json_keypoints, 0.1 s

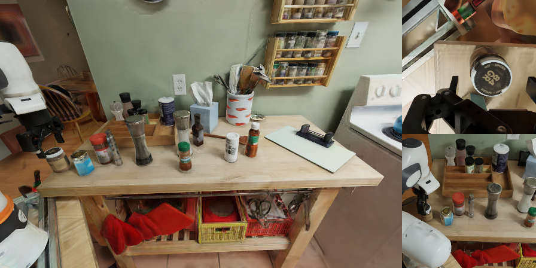R 135 226 90, -3 2 -100, 59 81 0, 88. Camera 244 -486 428, 54 67 -51, 77 -64 -2
{"arm": {"points": [138.1, 223.2, 210.2, 102.8, 182.4, 90.2, 166.5, 269.6, 90.4]}}

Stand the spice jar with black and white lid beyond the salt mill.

{"arm": {"points": [137.8, 224.8, 197.4, 102.0, 183.2, 77.8, 162.7, 272.5, 77.3]}}
